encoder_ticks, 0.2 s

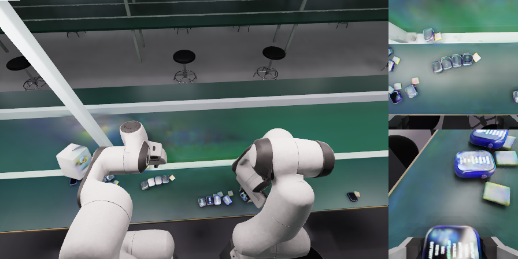R joints -5 14 -3 -163 50 156 -127, 268 -267 22, -17 33 -93, 91 42 -1, 50. L joints 1 -39 -1 -158 1 119 45, 329 233 314, 0 2 -100, -1 -100 -2, 78. Camera -113 35 1107, 63 -3 -78, -6 -100 -1
1995,2204,2009,197,2620,3818,598,50,2057,1605,2041,247,2058,3407,2563,78

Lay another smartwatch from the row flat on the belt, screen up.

2004,2117,1965,205,2488,3746,733,45,2057,1605,2041,247,2058,3407,2563,78
